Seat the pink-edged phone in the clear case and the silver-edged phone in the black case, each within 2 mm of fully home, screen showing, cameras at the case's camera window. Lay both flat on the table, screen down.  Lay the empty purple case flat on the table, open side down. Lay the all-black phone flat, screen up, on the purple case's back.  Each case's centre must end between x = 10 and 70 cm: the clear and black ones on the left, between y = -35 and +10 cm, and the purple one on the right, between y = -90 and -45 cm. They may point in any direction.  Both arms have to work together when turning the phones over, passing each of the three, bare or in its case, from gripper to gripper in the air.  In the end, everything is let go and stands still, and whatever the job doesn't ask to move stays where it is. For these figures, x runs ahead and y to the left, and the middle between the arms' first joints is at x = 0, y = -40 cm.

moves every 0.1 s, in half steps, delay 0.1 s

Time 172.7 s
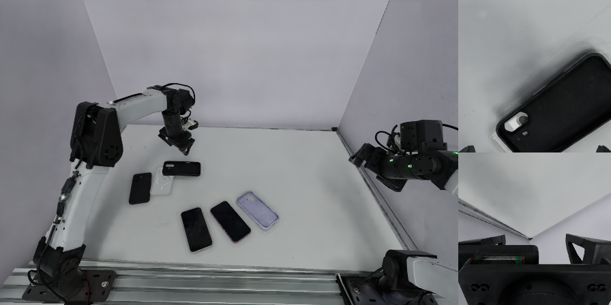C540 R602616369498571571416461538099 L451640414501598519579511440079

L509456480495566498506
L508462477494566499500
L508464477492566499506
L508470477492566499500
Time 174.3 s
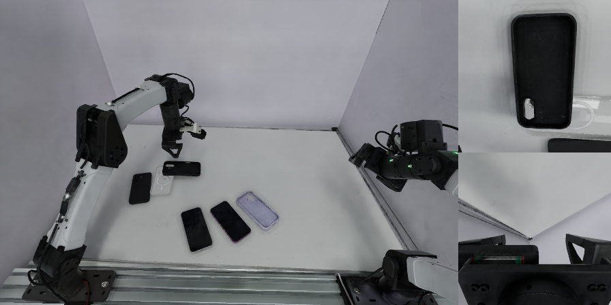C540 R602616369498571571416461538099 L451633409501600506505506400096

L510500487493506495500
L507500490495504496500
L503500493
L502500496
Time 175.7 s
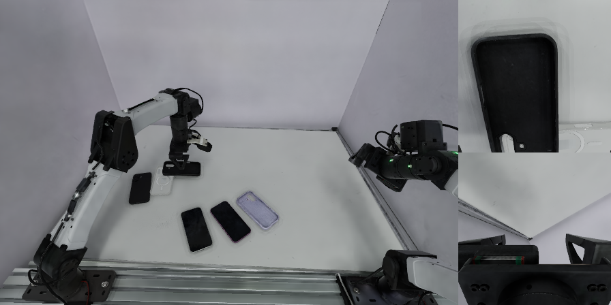C540 R602616369498571571416461538099 L456647405497600494503495400096

L503556523505488513500
L499554522507490510500
L499548522508492506500
L497544521511494505500
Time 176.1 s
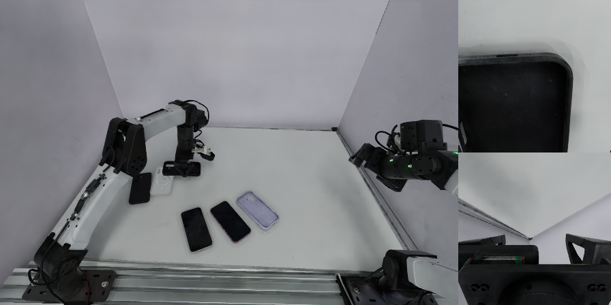C540 R602616369498571571416461538099 L457657406493599492507493401096

L495546515508496506500
L497536516509496504500
L498524519510496502500
L499516517507496503500
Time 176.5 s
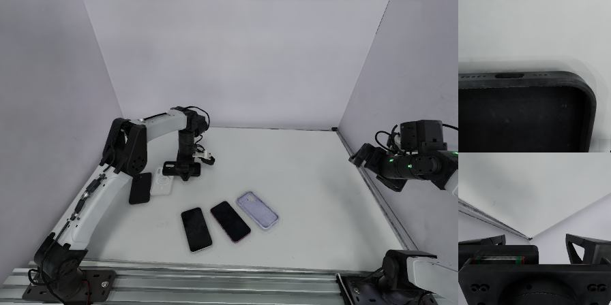C540 R602616369498571571416461538099 L457663406492599493508493401096

L495510515507496503500
L495508511505496504500
L494508513505496502500
L495508511505496504460
L494508513505496504460
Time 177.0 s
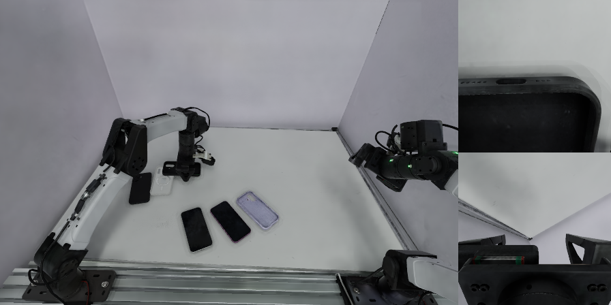C540 R602616369498571571416461538099 L457663407492599493508494400090

L496508509505496504468
L495508507503496503476
L495508507503496503476
L494508504501498503476
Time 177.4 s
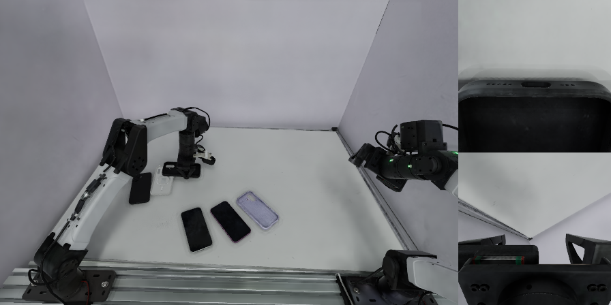C540 R602616369498571571416461538099 L457663407492600494509495400075

L496492505
L497478503
L496452498
L494426493502504501490
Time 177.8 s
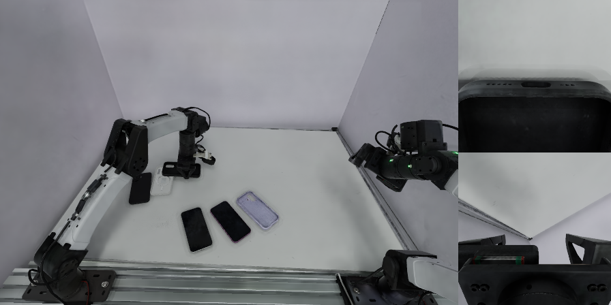C540 R602616369498571571416461538099 L457663408491599495509495401075

L490420463501514498490
L483420434498524495490
L478428410499534493490
L491424420509540484490
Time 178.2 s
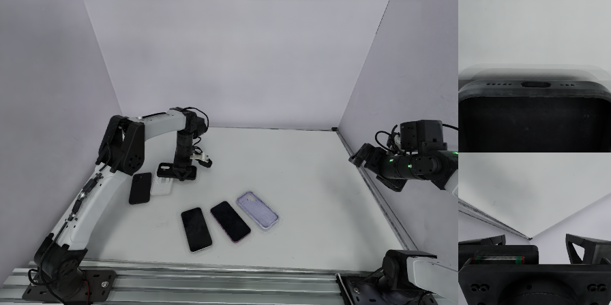C540 R602616369498571571416461538099 L452661401486598490507491401075

L503434429513544480490
L510452458512534481490
L508464458510536482490
L503470449508536482490
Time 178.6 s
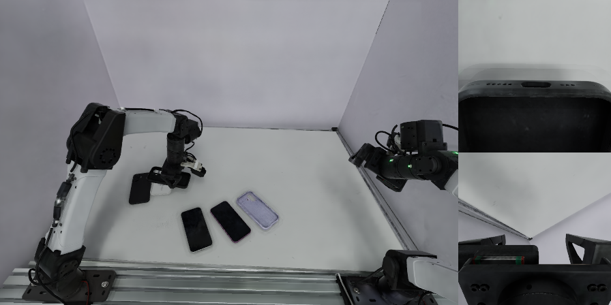C540 R602616369498571571416461538099 L449656388487599493491492401075

L494470423504542482490
L503460443505534483490
L510458448507536479490
L509466440505536478490
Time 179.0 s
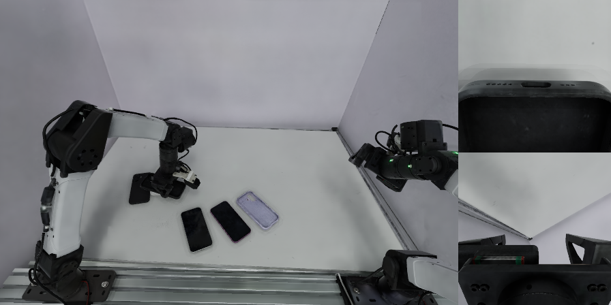C540 R602616369498571571416461538099 L446656378487599494478491403075

L497476416502542481490
L503472434501534483490
L507470440502536481490
L504474436502536481490
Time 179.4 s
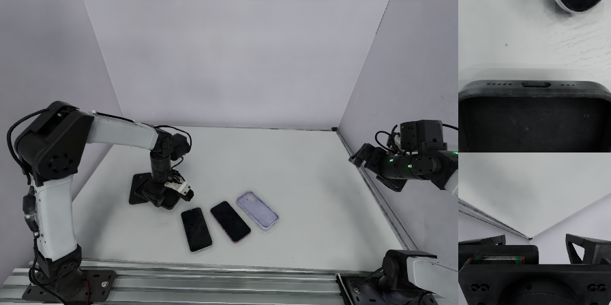C540 R602616369498571571416461538099 L443656368489599495465492407075

L495482413499540482490
L501478428498534484490
L504478432499534482490
L502482431499536482490
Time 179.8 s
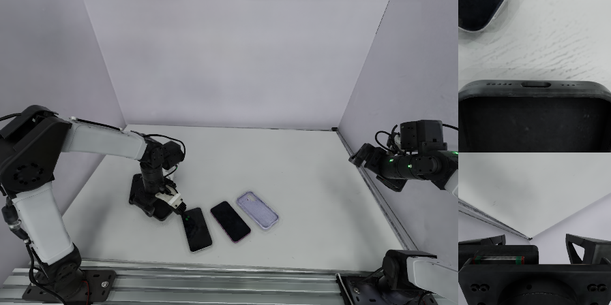C540 R602616369498571571416461538099 L441655358491600497452493412075

L492488409496540485490
L497484427497534486490
L501490437498530484490
L502500446497528486490
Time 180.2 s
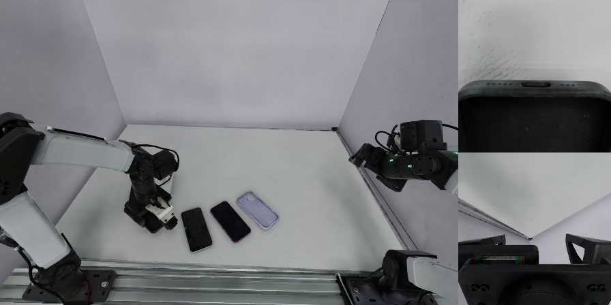C540 R602616369498571571416461538099 L438655347493600498440494420075

L498508440495526487490
L504500456495522487490
L509504474497516486490
L513508486497512486490
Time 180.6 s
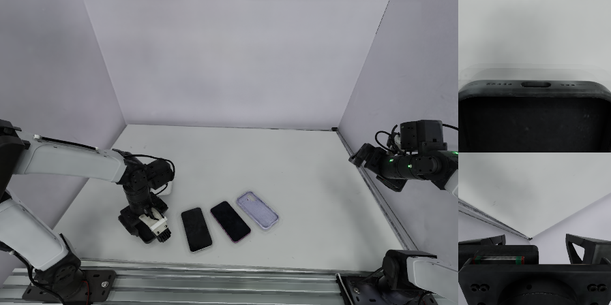C540 R602616369498571571416461538099 L437657341493600497434493425075

L511514485497510488490
L512514483496510489490
L511514485496510489490
L510516482495510491490
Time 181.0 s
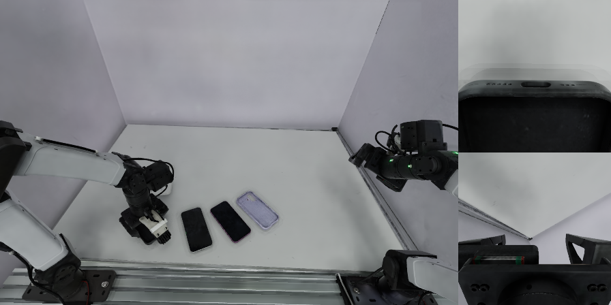C540 R602616369498571571416461538099 L437659341496600499433496426075

L507516484494508493490
L509516484494508493490
L509512484494508493490
L509506484495508491490
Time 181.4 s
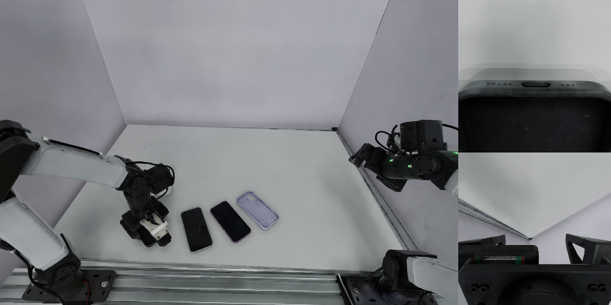C540 R602616369498571571416461538099 L437662341495600499433496426075

L507502484495508491490
L507500484494508493490
L505498483494508493490
L505496483494508493490
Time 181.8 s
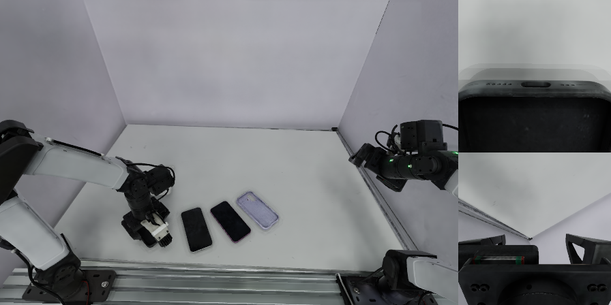C540 R602616369498571571416461538099 L438663341496600499432497426075

L505498485494506493490
L505494489496506494490
L506494496498504495490
L503494499
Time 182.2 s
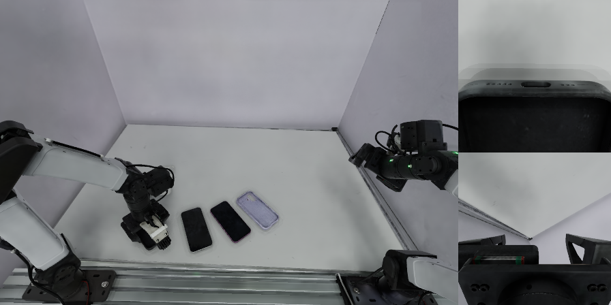C540 R602616369498571571416461538099 L438663339498600497430496428075

hold
hold
hold
hold
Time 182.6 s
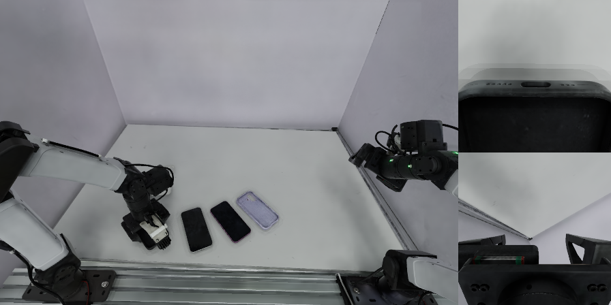C540 R602616369498571571416461538099 L439663339500600497429497429075

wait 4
L500504500
L500506500
L499510502
L499512502
L501514503
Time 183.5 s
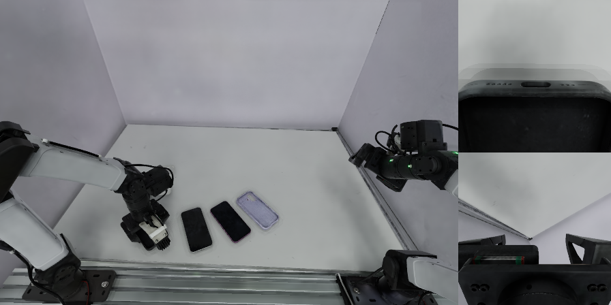C540 R602616369498571571416461538099 L438663338499600496429496429075

L503516503
L503514503502498501521
L503512503502498501521
L499512502499498502519
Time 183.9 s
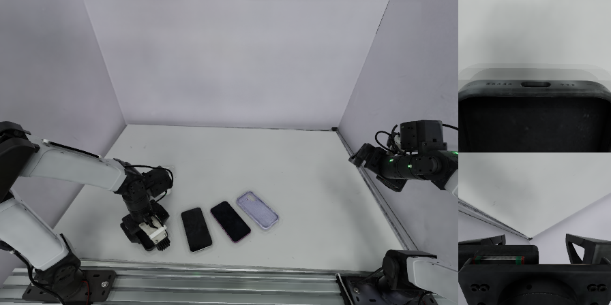C540 R602616369498571571416461538099 L438663338499600496429497429085

L499512502
L499512502
L499510502
L499510502
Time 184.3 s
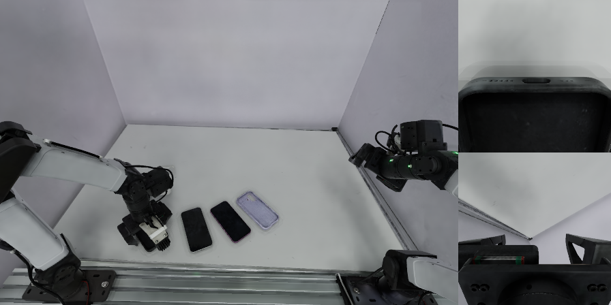C540 R602616369498571571416461538099 L438664339499600496429497429095

L499510502
L499510502
L499496502
L499482502
L499454502
L500426504
L504398506
L502386505
L497396497499492502500
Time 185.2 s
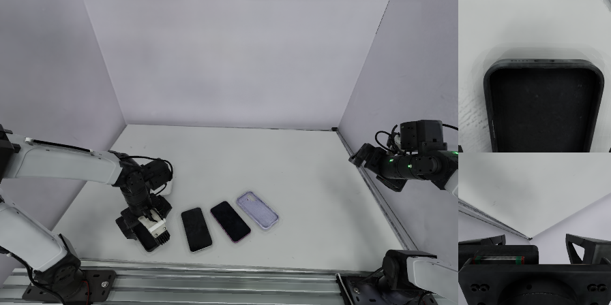C540 R602616369498571571416461538099 L439654340500600497429499429095

L493410490496486505500
L498436490495474507500
L503452493496462505500
L511468496498452504500
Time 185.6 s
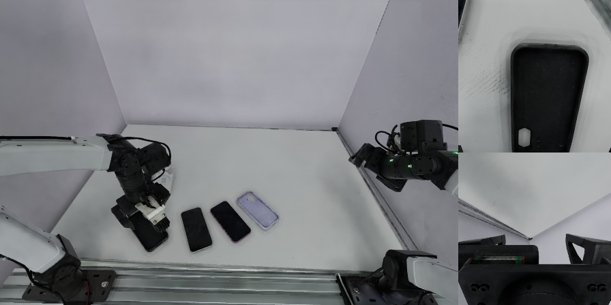C540 R602616369498571571416461538099 L440642340501600497434498425095

L515478500499444502500
L520484504499438502500
L523488508499436502500
L525488509499438502500
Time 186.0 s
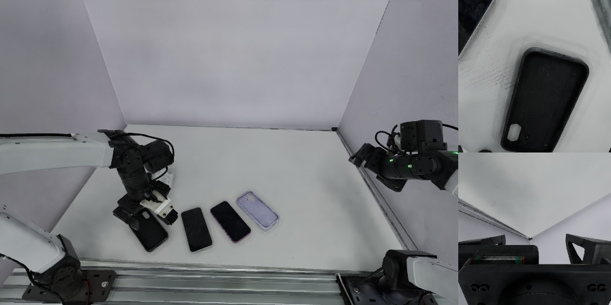C540 R602616369498571571416461538099 L442640340500600496453497412095

L525486509502442501500
L520486509503450499500
L520488509503452499500
L520488509502452501500
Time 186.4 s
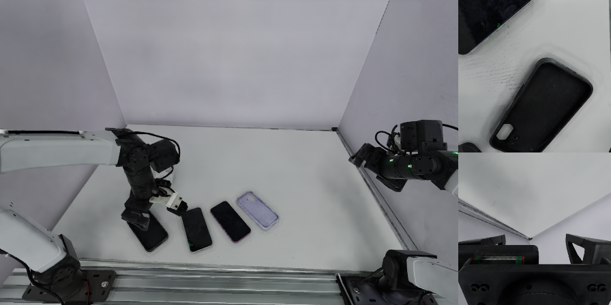C540 R602616369498571571416461538099 L445640340501600496477496403095

L522488510502456501500
L516488509502468501500
L509490508503480499500
L506490507503488499500
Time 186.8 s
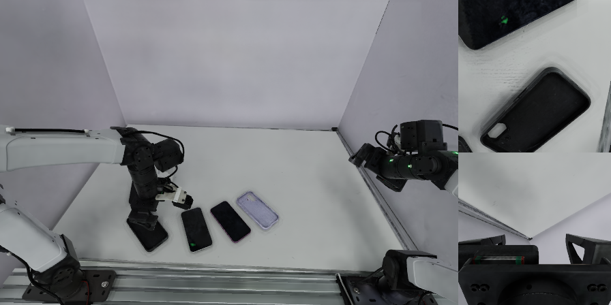C540 R602616369498571571416461538099 L447639341501600496494496400095

L506490507503494499500
L506490507
L506490507
L506492507
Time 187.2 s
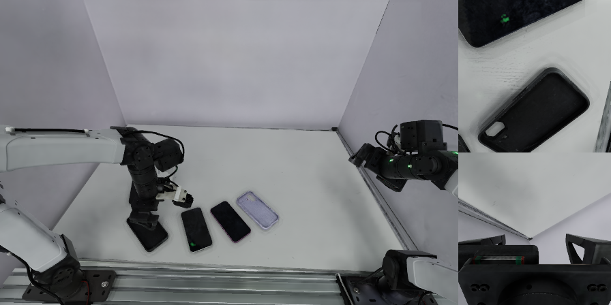C540 R602616369498571571416461538099 L447639341501600496497496400095

L502494505
hold
hold
hold
